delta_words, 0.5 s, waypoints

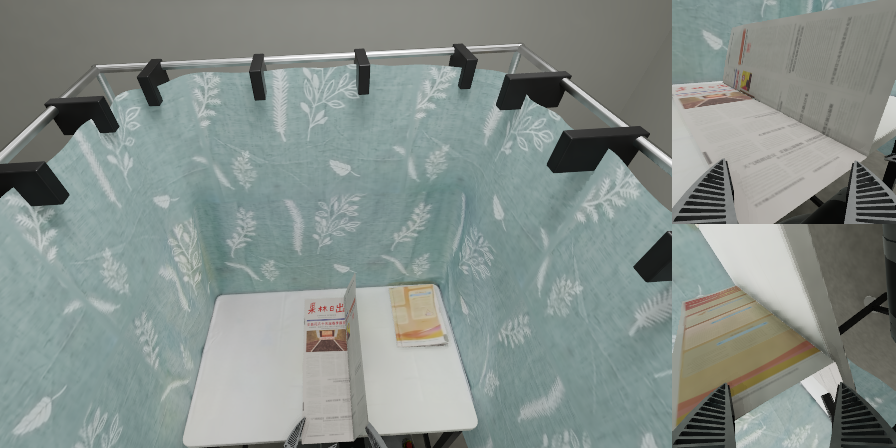R 43 1222 279, -56 19 81, -38 81 -45, 104. L -88 1274 304, 59 27 76, 80 -5 -60, 119. Camera 1291, -2 71 70, 100 2 0

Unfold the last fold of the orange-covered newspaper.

R left 6 up 1 away 14 tipaway 5 open 1 L down 6 near 3 tipnear 1 open 1
